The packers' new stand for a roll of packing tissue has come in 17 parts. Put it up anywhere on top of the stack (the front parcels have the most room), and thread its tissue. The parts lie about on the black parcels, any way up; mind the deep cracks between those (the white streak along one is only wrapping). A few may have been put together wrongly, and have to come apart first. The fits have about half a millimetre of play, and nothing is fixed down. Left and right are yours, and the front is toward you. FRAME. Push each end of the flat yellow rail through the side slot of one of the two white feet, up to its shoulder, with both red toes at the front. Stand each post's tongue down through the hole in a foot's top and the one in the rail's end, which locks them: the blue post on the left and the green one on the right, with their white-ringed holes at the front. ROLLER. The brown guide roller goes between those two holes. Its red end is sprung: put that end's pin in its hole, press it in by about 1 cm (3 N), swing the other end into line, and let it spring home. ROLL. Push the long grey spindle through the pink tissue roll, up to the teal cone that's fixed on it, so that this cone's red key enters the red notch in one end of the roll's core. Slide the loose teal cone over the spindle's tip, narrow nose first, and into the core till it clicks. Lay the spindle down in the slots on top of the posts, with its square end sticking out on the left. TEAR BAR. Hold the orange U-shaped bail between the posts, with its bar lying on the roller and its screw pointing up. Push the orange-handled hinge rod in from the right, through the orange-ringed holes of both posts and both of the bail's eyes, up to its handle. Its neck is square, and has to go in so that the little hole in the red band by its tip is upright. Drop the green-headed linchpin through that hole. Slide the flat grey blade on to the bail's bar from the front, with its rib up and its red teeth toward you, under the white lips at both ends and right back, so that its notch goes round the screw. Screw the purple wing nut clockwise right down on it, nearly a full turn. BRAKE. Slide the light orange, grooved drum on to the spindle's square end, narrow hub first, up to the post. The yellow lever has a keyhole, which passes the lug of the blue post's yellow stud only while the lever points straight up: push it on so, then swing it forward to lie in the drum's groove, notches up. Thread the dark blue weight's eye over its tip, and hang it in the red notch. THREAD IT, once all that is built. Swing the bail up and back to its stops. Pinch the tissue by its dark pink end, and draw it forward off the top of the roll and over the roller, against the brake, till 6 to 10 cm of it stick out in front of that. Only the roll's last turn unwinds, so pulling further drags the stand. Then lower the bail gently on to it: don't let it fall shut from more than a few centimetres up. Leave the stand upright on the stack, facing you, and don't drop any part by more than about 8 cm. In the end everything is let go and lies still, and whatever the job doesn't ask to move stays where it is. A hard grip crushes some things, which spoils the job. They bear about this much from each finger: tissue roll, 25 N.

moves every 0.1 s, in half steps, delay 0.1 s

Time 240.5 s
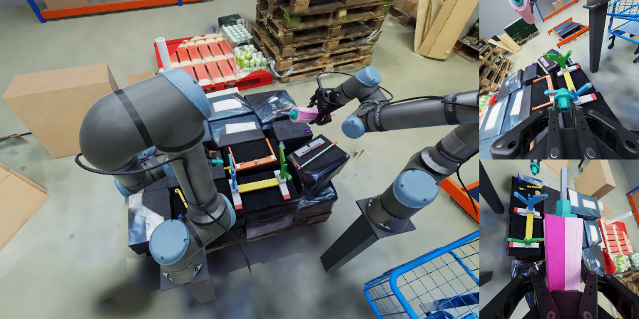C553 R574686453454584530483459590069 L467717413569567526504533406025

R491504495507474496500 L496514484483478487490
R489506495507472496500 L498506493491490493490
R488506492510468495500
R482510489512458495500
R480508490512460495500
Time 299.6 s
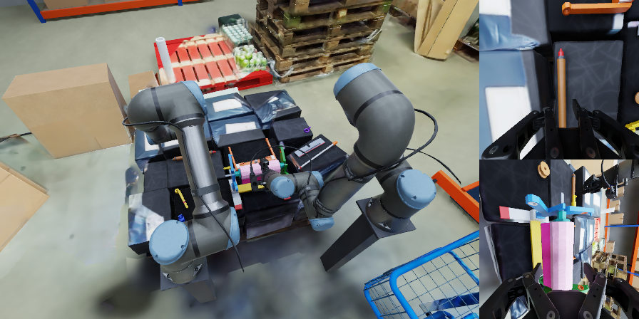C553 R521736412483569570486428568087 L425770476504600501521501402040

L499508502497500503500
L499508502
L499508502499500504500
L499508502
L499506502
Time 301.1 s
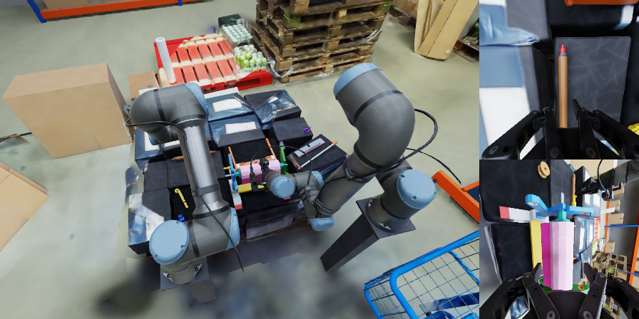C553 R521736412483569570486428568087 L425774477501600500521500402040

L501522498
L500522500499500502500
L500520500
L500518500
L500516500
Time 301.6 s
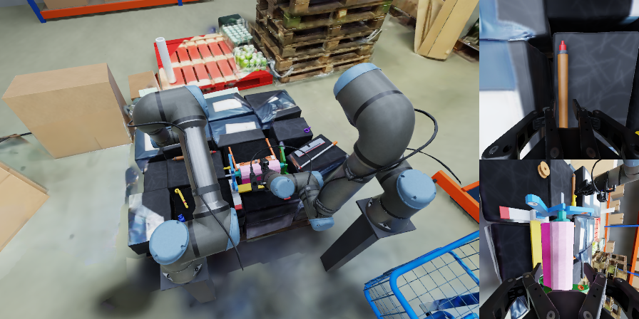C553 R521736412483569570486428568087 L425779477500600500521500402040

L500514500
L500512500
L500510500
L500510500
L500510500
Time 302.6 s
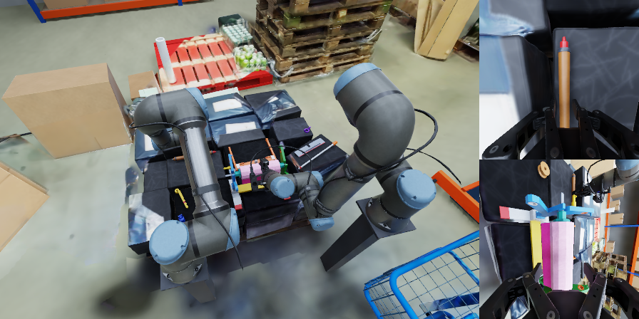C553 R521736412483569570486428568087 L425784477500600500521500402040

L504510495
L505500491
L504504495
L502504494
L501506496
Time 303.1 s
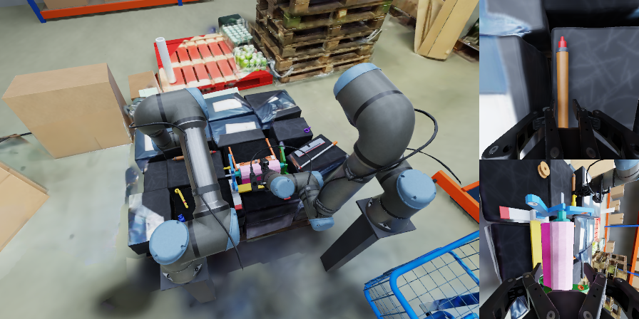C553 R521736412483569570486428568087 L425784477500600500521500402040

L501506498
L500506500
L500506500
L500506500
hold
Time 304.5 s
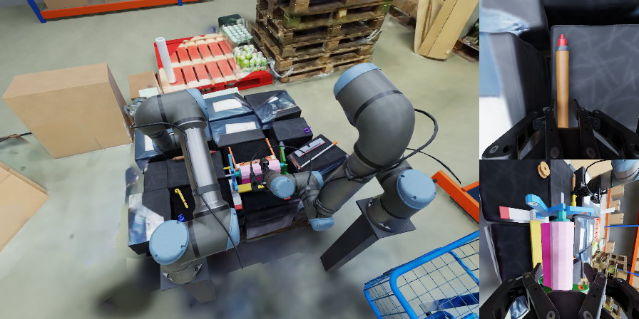C553 R521736412483569570486428568087 L425786477500600500521500402040

L499504502
hold
hold
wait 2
L500500500502500501460
L500500500502500501460
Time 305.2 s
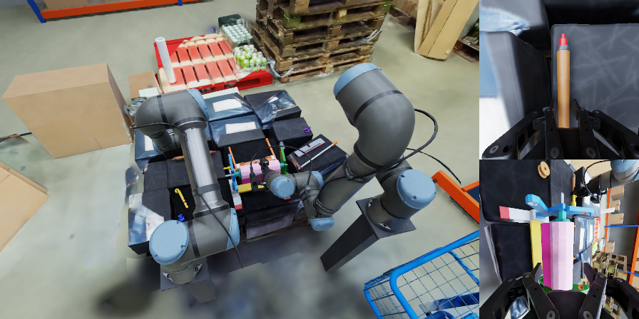C553 R521736412483569570486428568087 L425787477500600500521500402040

L501500498500500500461
L501500498500500500476
L501500498500500500476
L500500500500500500476
hold
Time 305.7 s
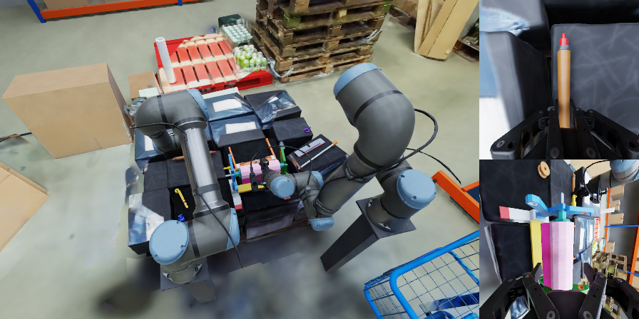C553 R521736412483569570486428568087 L425787477500600501521501402025

hold
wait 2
L500488500
L500476500
L500466500
L499464502
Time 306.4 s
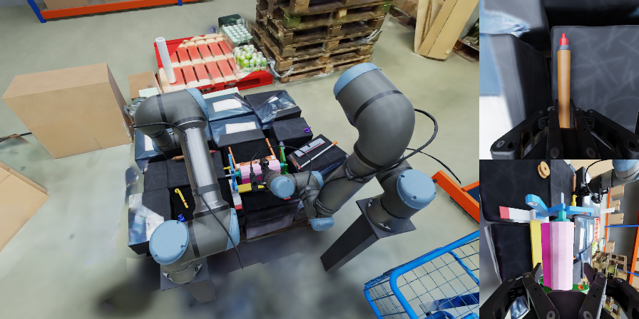C553 R521736412483569570486428568087 L425785477500600500521500402025

L499464502
L499464502
L500464500
L500464500
L500464500
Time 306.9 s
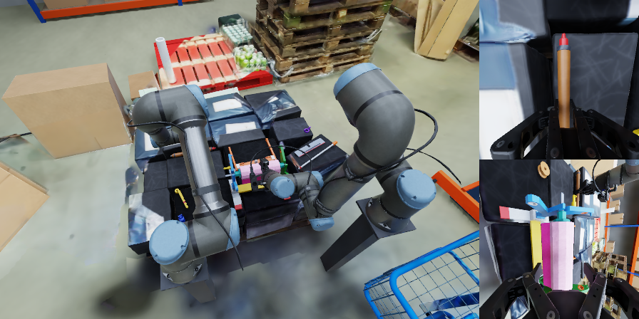C553 R521736412483569570486428568087 L425777477500600500521500402025

L499466502
L499478502
L499488502
L500496500
hold
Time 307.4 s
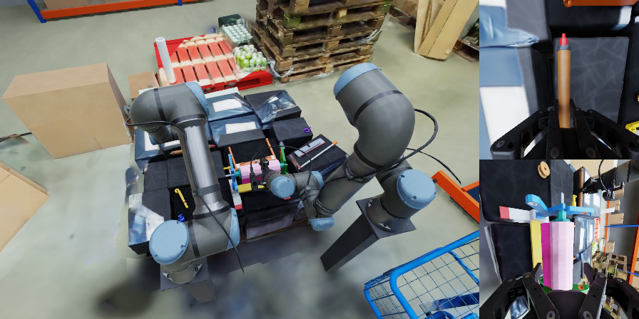C553 R521736412483569570486428568087 L425772477500600500521500402025

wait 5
R502498501496500499460 L505490497
R504494501492502498460 L510480493
R508492502488502499460 L515472490
R506492500490504499460 L516472488
R508494500490502499460 L513472489
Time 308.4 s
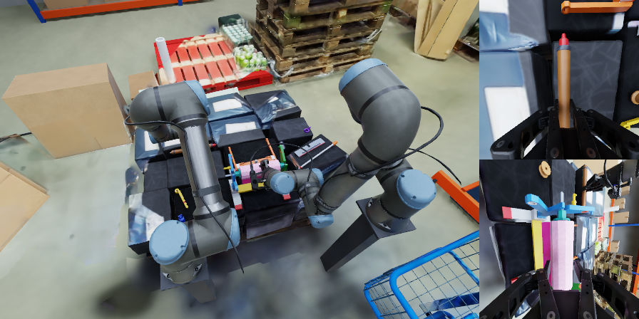C553 R522735412484573567486432572051 L427768475500600500521500402025

R506492500490504497460 L514474487
R506492502488502499464 L513474489
R506492500488504499480 L516472488
R504496501492502500494 L510482493
R510494501490502499500 L511482491500492500490
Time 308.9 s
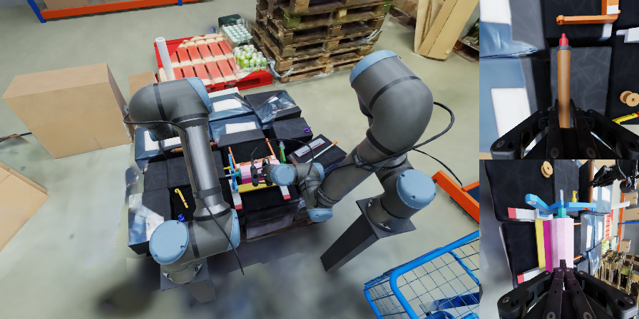C553 R524734412486578560487438577000 L430762473500600500521500402025

R514494502485502500500 L513482491500484500490
R520492504482502499500 L518476487500480500490
R522494504482502499500 L518476488498480499490
R518494503484502499500 L516480488498484499490
R522496502481502501500 L515480490498482499490
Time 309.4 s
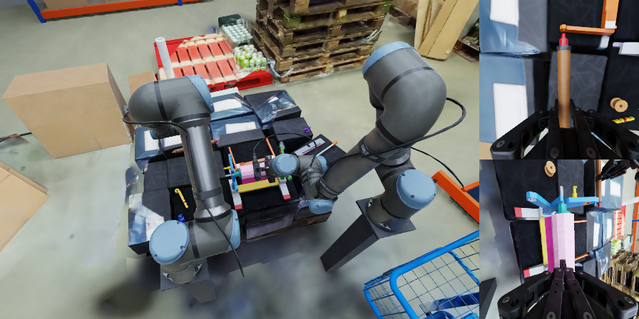C553 R527732412488585551488448584000 L433757471500600500533500406025

R526496503480502503500 L516480488500480500490
R532496505478502504500 L518478487498478499490
R530496504478502504500 L518480487498478499490
R532500505480500505500 L518482487498480499490
R532500505482500505500 L518482487500480500490
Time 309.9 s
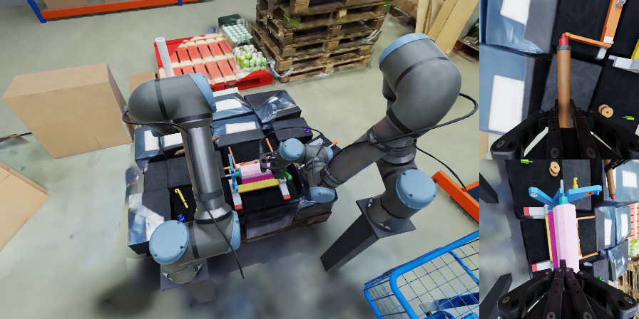C553 R533731413486592537490462592000 L436753468501600499548498412025

R532502505481500507500 L518482487500482500490
R532502505481500507500 L518480488498480499490
R526502503484500506500 L515484490498484499490
R526502503486500506500 L515486490498484499490
R528504504485498508500 L516486488500484500490
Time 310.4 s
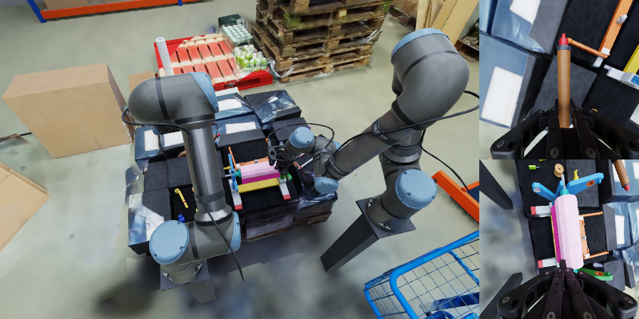C553 R540732414482595523491475596000 L440749465501600498560498420025

R534506506485498510500 L518484487498482499490
R532506505485498510500 L518484487498482499490
R532508505485500508500 L518484488498484499490
R532510505487498511500 L518484488500482500490
R532512505487498511500 L520484487500482500490
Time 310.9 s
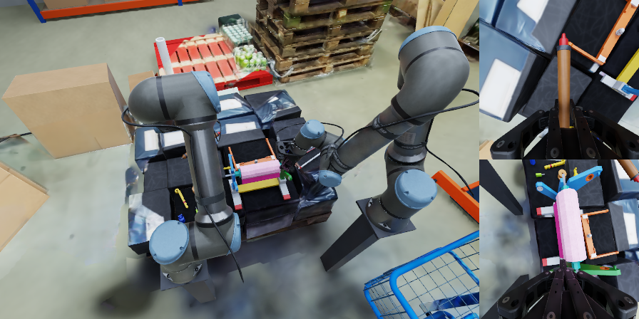C553 R546733415474596512492486599000 L444745463502600497571497429025

R532512505488498513500 L521484485500482500490
R530512504487498511500 L519484485498484499490
R532512505488498513500 L518484487498484499490
R520508502491498508500 L513490491498488499490
R520510502493498509500 L515490492501488498490
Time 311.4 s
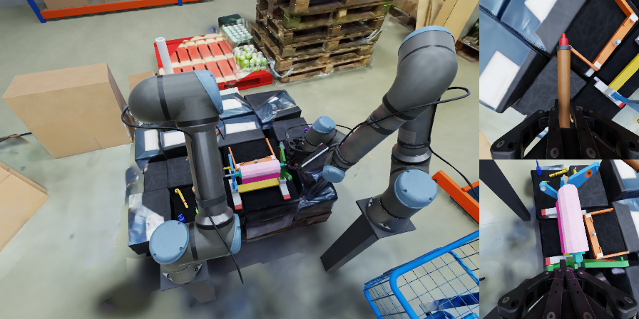C553 R553735416465594502491495599000 L448741460502600497579496439025

R520510502491498510500 L516490488501486498490
R530514504489498516500 L521484485500482500490
R530514504489498516500 L521484485498480499490
R528514504490498514500 L518486487498482499490
R526516503492498514500 L521486485498482499490
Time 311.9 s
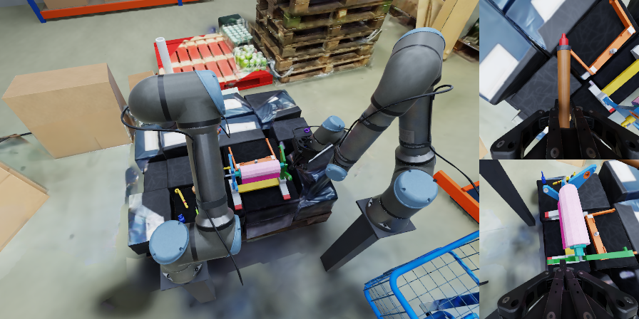C553 R558737417455589495490501599000 L452738457503600497586496450025

R524518503493496517500 L523486486498482499490
R525520501493496519500 L525484484498480499490
R524518503491496518500 L523484484498480499490
R518514501494498515500 L518488487500486500490
R515514504496498515500 L518488487500486500490
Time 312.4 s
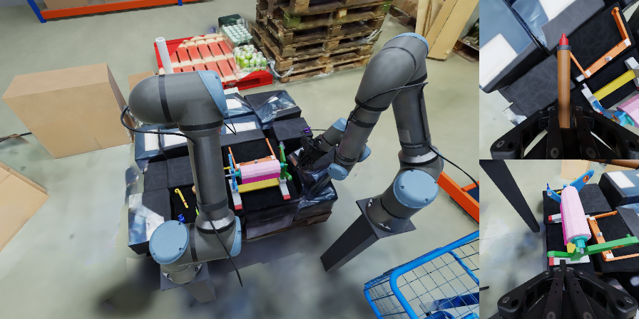C553 R564741418444582488487505599000 L456735454504600496593495463025

R512516501498498516500 L521488485500484500490
R516520502494498519500 L526484482498478499490
R514520502496496520500 L524486482498478499490
R512516503496498515500 L518490487498484499490
R508516500498498514500 L518490487500486500490
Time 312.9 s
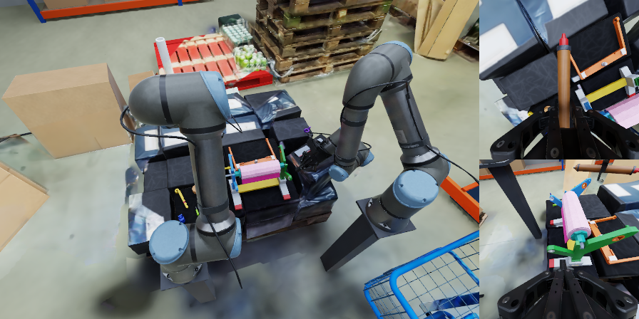C553 R567745418434573484484506598000 L461731450505600496597495477025

R504518499499498516500 L521488485498484499490
R504522499500496521500 L526486481498480499490
R504522501500496521500 L526486482498480499490
R504516501499498516500 L521490485500484500490
R498516499500498515500 L520490487500484500490
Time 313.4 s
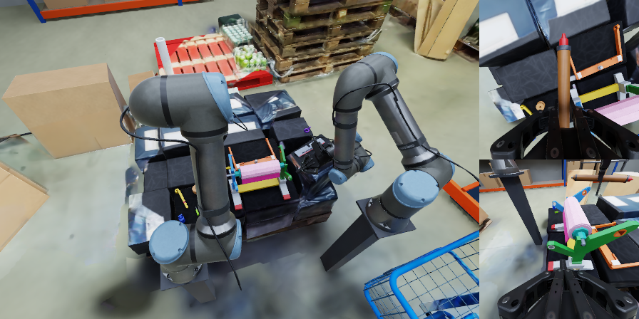C553 R568749418424563482481504598000 L466729447505600496599494491025

R494518498501498517500 L521490483498482499490
R492522498503498520500 L526488482499480498490
R492522498502498521500 L526488481499480498490
R494516498500498515500 L520490487500486500490
R498510499500500508500 L518490487500484500490
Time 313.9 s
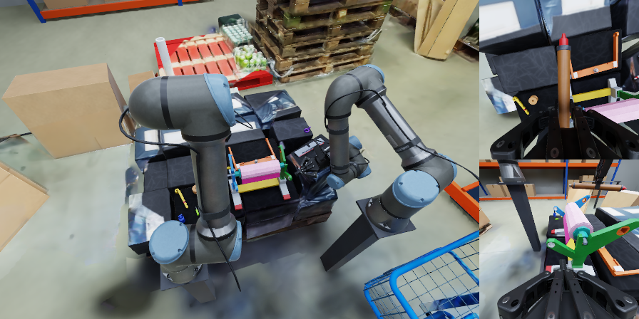C553 R566753418416552482479500598000 L471726443507600496600493505025

L521492485498482499490
L526490481498478499490
L526488481498480499490
L519492485500486500490
L519492485500486500490
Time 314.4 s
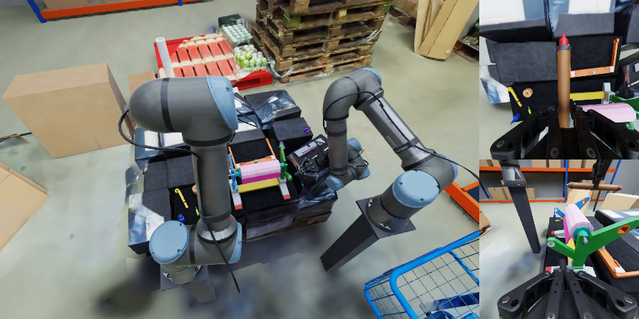C553 R566753418415550482479500598000 L476723440507600496598494520025

L523494486500482500490
L526490482498478499490
L526490482498478499490
L519492485498486499490
L521494485498486499490
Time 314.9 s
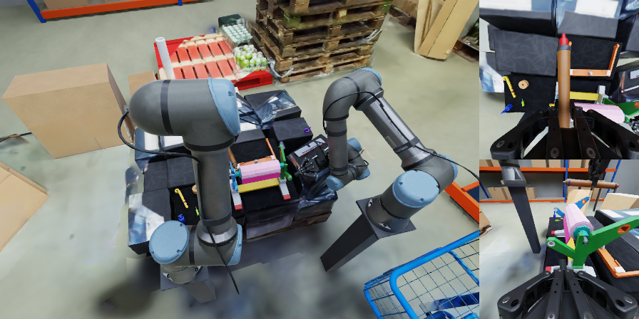C553 R566753418415550482479500598000 L480721436508600496594494534025

L521494485498484499490
L526492481498478499490
L526492481500478500490
L518496487500486500490
L520496487500486500490
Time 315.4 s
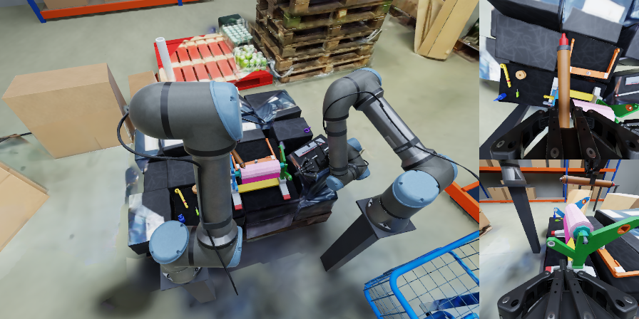C553 R566753418415550482479500598000 L485720433509600497588494547025

L521496485498484499490
L528494481499478498490
L526494481499478498490
L518496487500486500490
L518496487500486500490
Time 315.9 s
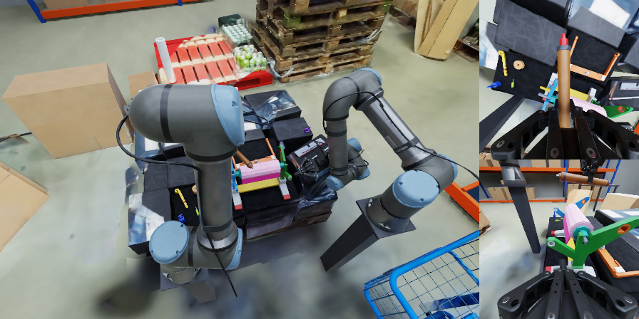C553 R566753418415550482479500598000 L490718429510599497581494559025

L520498487500482500490
L526496481498476499490
L526496482498478499490
L526496482498478499490
L526498481498478499490
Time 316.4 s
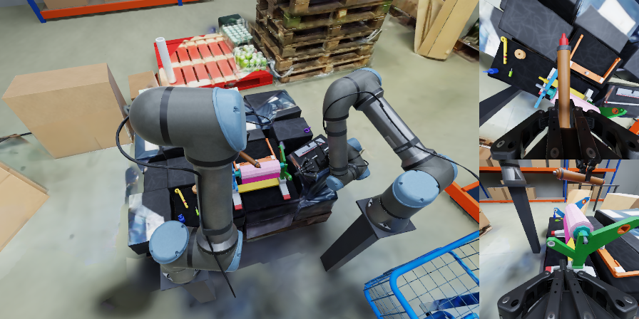C553 R566753418415550482479500598000 L495717426510599498571494570025

L528500481498476499490
L524500482498480499490
L526500482498478499490
L526500482500478500490
L528500481500474500490
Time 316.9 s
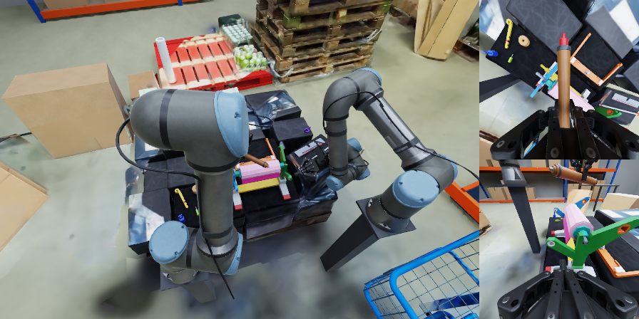C553 R566753418415550482479500598000 L501717422511599498557495582025

L521500483500480500490
L521502483498478499490
L524504482499478498490
L528504481499474498490
L521504485498480499490
